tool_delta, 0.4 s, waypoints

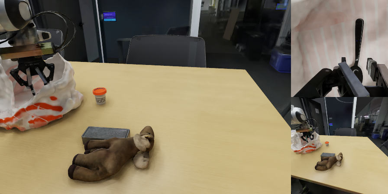R -391 289 643, 2 100 1, -90 2 -43, 41. Camera 352, -1 45 89, 100 2 0

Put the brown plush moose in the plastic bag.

R513497365497501503516
